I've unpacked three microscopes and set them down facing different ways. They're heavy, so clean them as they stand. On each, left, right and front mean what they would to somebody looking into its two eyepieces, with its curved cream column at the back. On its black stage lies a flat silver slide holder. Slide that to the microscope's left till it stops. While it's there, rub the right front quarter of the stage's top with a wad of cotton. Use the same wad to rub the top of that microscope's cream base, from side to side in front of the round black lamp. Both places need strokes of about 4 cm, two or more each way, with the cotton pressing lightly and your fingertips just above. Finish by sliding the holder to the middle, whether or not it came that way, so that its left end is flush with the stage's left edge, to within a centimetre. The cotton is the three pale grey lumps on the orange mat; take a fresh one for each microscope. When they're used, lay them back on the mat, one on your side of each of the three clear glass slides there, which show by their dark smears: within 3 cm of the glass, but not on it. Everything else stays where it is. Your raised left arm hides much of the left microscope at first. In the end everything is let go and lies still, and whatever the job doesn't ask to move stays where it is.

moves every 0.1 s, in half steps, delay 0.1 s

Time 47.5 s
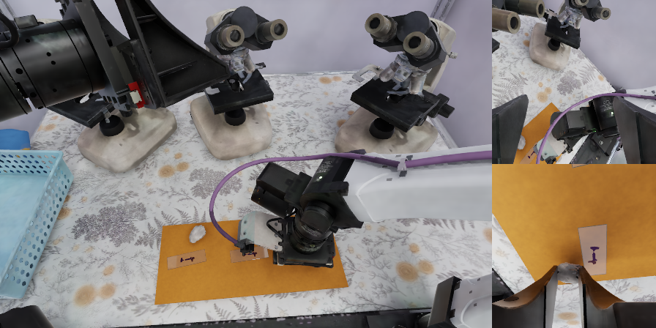C552 R532637302490599504501496600022 L489543320576512564561451437087

R509504491
R506502492
R506500494
R504498496
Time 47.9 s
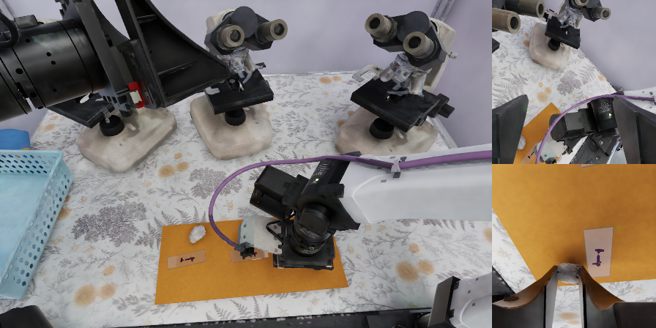C552 R533637302492600503500497600022 L489543320576512564561451437087

R504498498
hold
hold
R498498502502500502517
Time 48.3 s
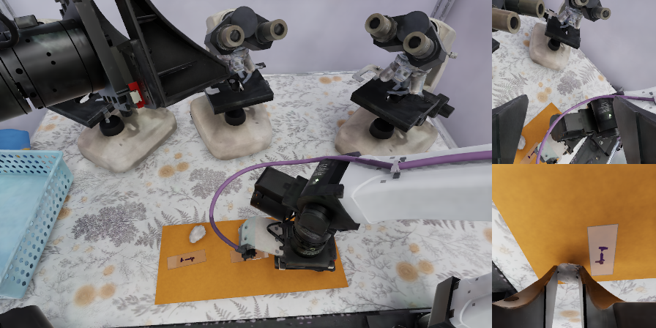C552 R533637301493600502500498600022 L489543320576512564561451437087

R498498502502500502517
R498498502502500502516
hold
hold
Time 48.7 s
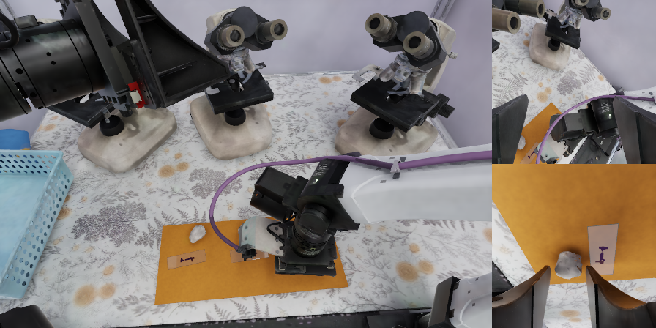C552 R533637301493600502500498600038 L489543320576512564561451437087

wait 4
R498480502
R498460502
R498442502
R496428504
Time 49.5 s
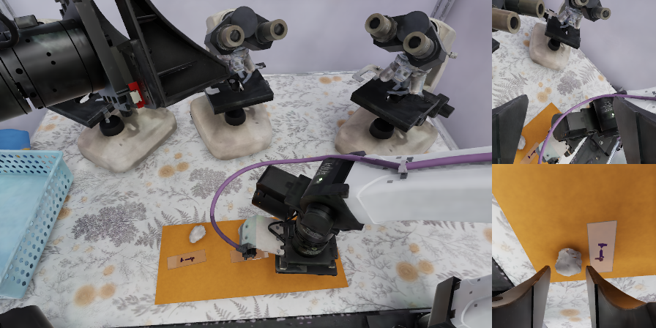C552 R534635301492600503500497600038 L489543320576512564561451437087

R494442504
R496462502
R502482498
R500488500
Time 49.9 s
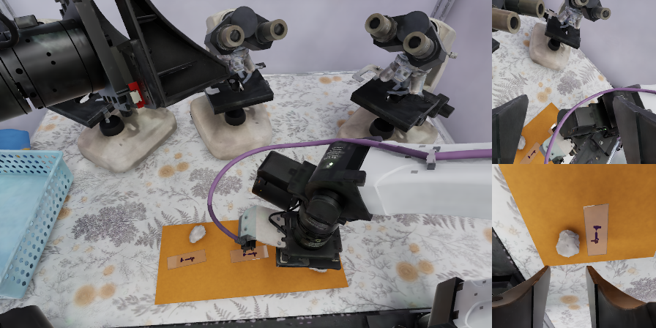C552 R534629301492600503500497600038 L489543320576512564561451437087

R496488504
R494488506
R492490505
R494494506
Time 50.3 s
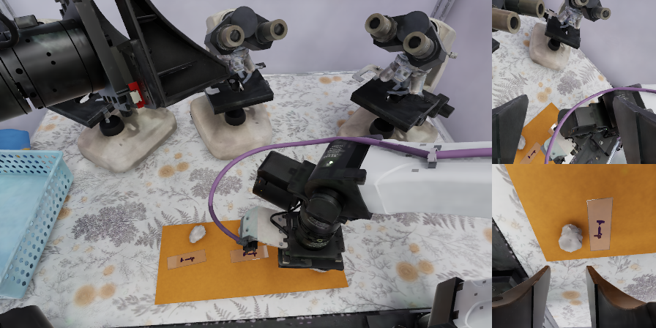C552 R533627301492600503500497600038 L489543320576512564561451437087

R498498502
hold
hold
hold
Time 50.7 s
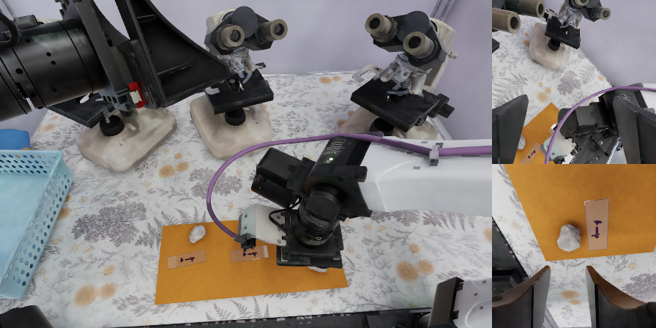C552 R533627301492600503500497600038 L489543320576512564561451437087

hold
R504494524508504499461
R507488549518508499461
R511480575528510500475
R516474595536512500500
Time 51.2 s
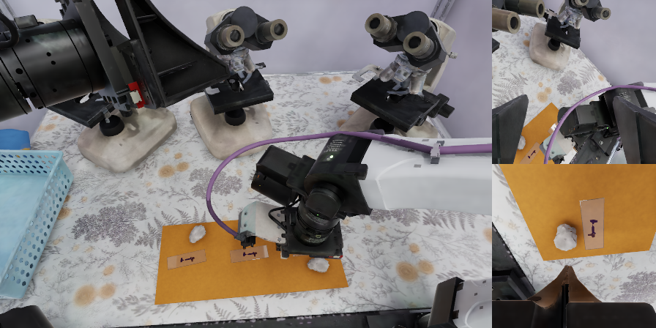C552 R534626304492599507502494600000 L489543320576512564561451437087

R513478579530510500500
R509474585534508502500
R506470593538508504500
R508468597540510505500
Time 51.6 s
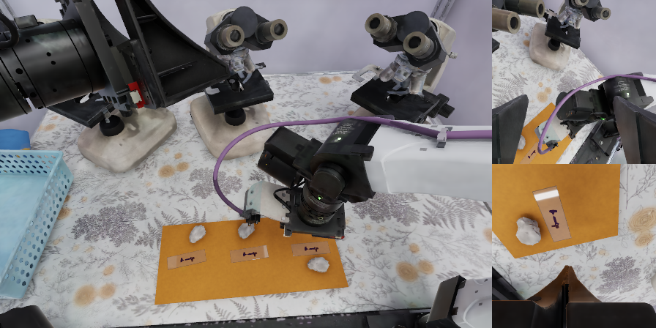C552 R536624313494598517506484598000 L489543320576512564561451437087

R509462607544512505500
R507458609546512505500
R507458609546512505500
R509456613548512505500
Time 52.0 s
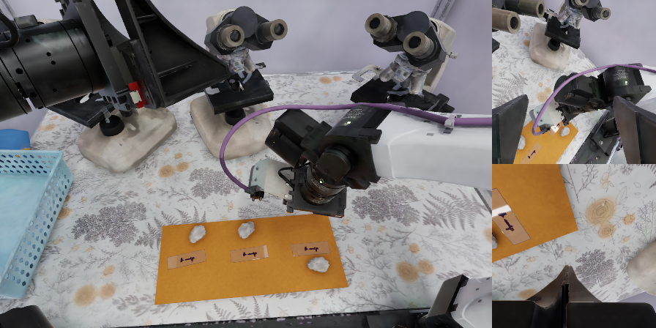C552 R538620326496594533513467594000 L489543320576512564561451437087

R511454615548512503500
R511454613546512503500
R511452615548514503500
R511454617548514501500
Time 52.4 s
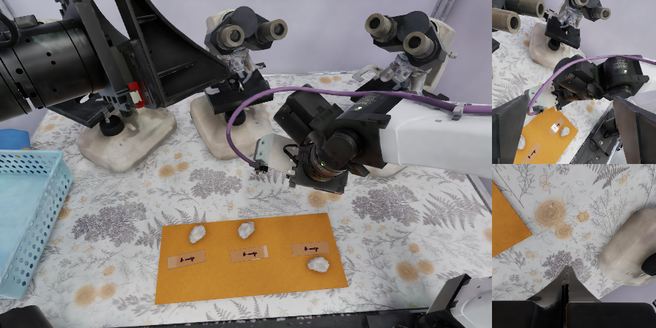C552 R541615338497587549518452586000 L489543320576512564561451437087

R511458613546514501500
R513454617548516501500
R514450619550516501500
R515448615550516503500
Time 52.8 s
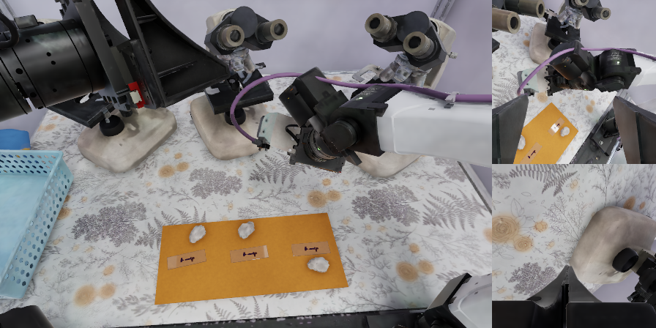C552 R543612351501578562522439576000 L489543320576512564561451437087

R515446617550518501500
R516442619552518501500
R517442617550518501500
R521442616550520501500
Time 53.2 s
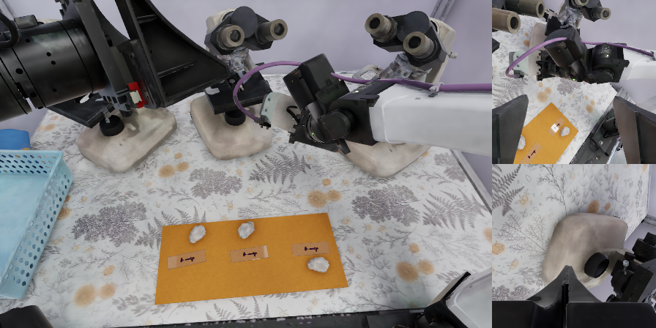C552 R545608364505567574525428564000 L489543320576512564561451437087

R525440616550522501500
R523442612550522499500
R527444612548524497500
R531444610548526495500
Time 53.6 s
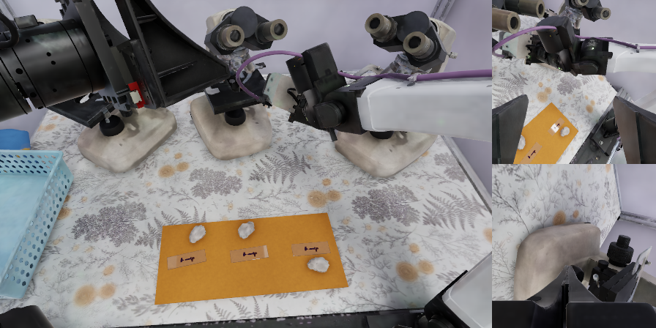C552 R547605377512555583528418551000 L489543320576512564561451437087

R528448590540524497500
R533448584538526494500
R535450574536528494500
R532452568534526494500
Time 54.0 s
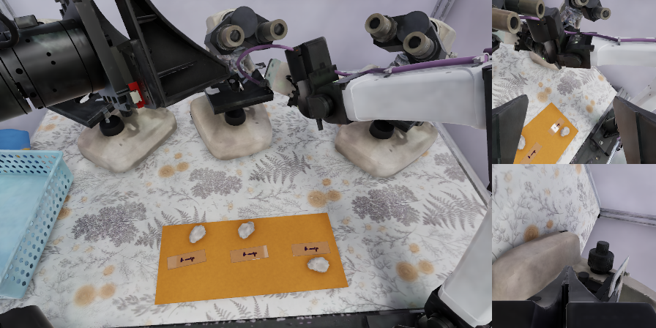C552 R549603388520546587528413540000 L489543320576512564561451437087

R538458559531530492500
R539460547529530490500
R537458542527530490500
R536462532525528492500
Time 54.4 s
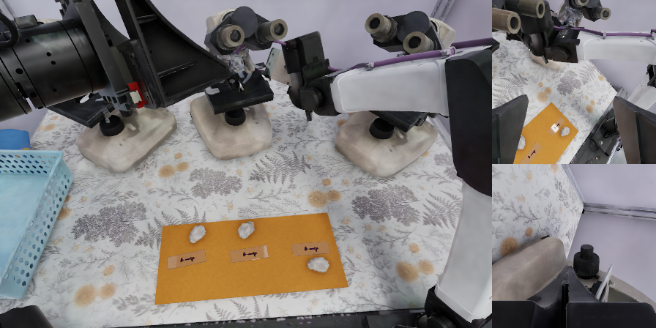C552 R552601395530537588526408530000 L489543320576512564561451437087

R537464524525530492500
R537466518523532489500
R537468516523534487500
R535472514523532487500
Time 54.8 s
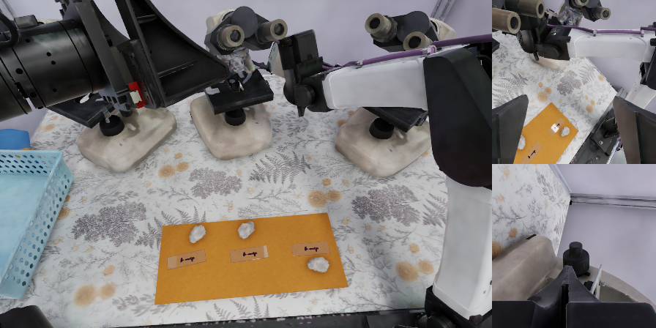C552 R554600398541531586523405523000 L489543320576512564561451437087

R538472508523538483500
R538470502523544479500
R532474502521538483500
R526482496517528489500
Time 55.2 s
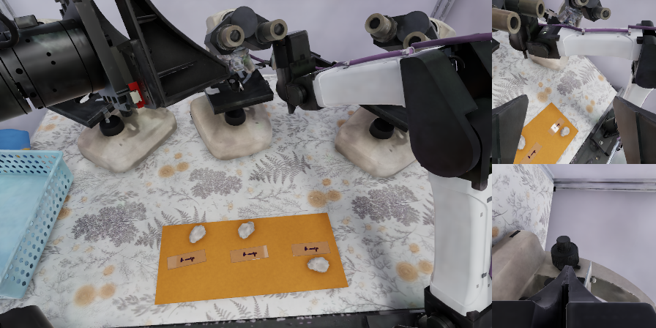C552 R557598400556520580516402513000 L489543320576512564561451437087

R521480491512518495500
R516482493512514497500
R514484495512510499500
R512486497512510501500
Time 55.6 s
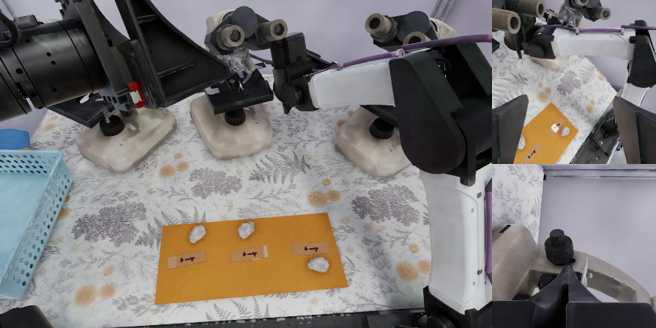C552 R558597400560518578514402512000 L489543320576512564561451437087

R510490499510508501500
R508496499506506500500
R506500500
R504502500
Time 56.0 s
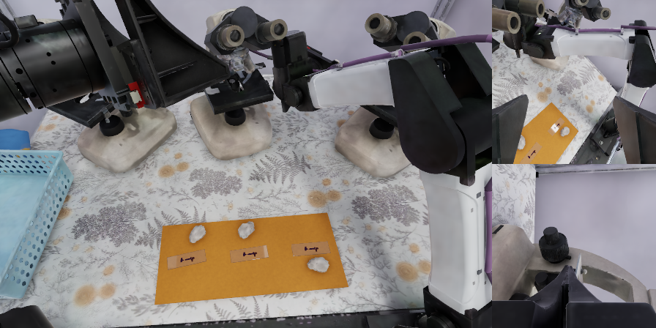C552 R559595399562514577514401506000 L489543320576512564561451437087

R504502500
hold
hold
hold
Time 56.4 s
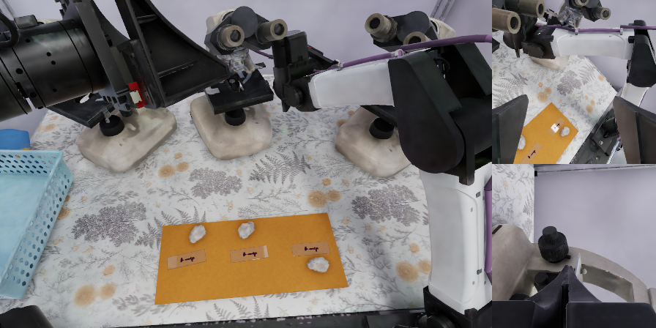C552 R559595399563513576514401506000 L489543320576512564561451437087

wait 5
R507506490498506500500
R515508479498514500500
R522508469498520502500
R527504462500528502500
R529498460502532502500
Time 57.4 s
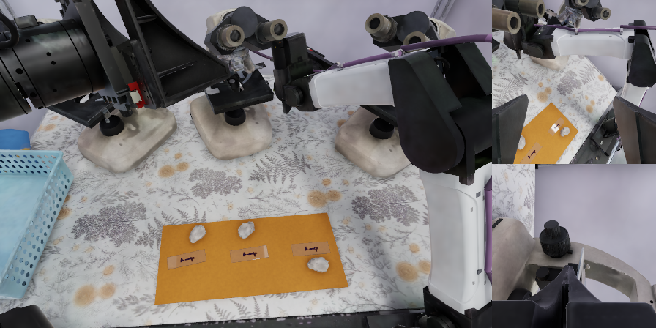C552 R561597397567515573514401508000 L489543320576512564561451437087

R529492462504534500500
R529494462504530496500
R531496460500530494500
R533496458501528492500
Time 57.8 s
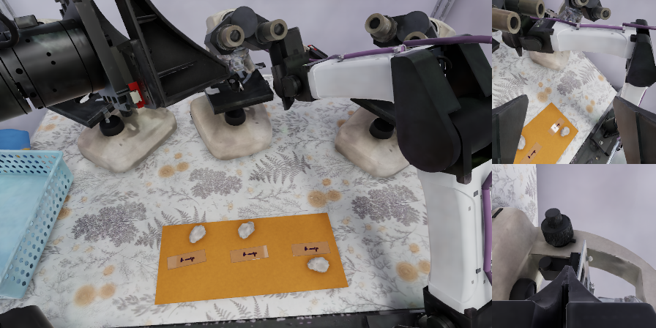C552 R562597394572517567519402504000 L489543320576512564561451437087

R531494460501528492500
R530494464499524490500
R528494466499522490500
R530494466499522488500
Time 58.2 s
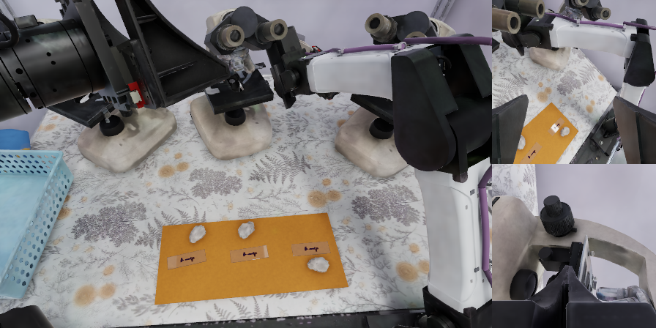C552 R564597392576518562520402503000 L489543320576512564561451437087

R530492466499522488500
R528490470499520488500
R524490473499516488500
R521490477499512488500
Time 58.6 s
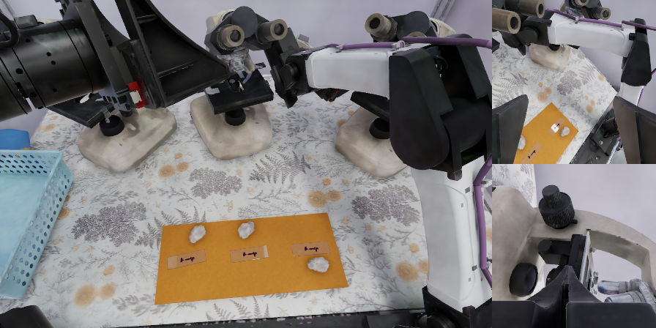C552 R565598390579518559521402503000 L489543320576512564561451437087

R519488481501510488500
R517486485501510490500
R517486487501510490500
R515486487501508490500
